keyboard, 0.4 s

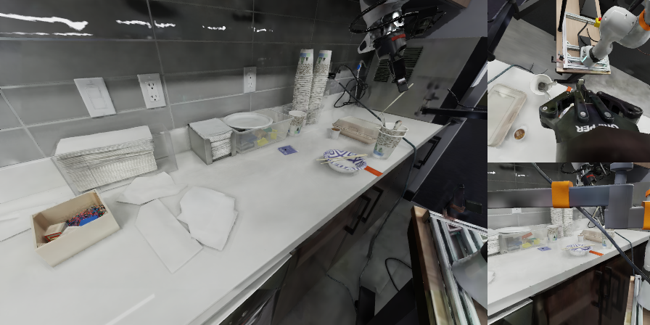R 510 110 617, 31 81 -50, -58 -26 -77, 9. Camera 402, 0 54 84, 100 -1 0

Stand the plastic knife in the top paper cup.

> d61 r12 w25 k2 e10 l12 x9
